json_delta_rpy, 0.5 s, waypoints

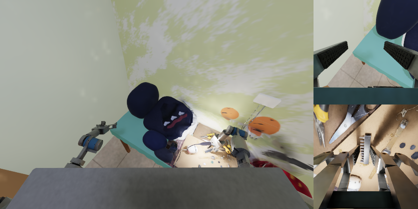R 421 -482 17, 1 1 -100, -95 -32 -1, 29. L 570 402 223, 75 1 -67, 1 -100 0, 93. Base. Camera 51 -1 1011, 69 0 -73, 0 -100 -1

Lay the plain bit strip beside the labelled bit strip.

{"right": {"position": {"x": 1.4, "y": -2.7, "z": 8.4}, "rotation": {"roll": -0.2, "pitch": -0.1, "yaw": -0.2}, "grip": 0.12}}
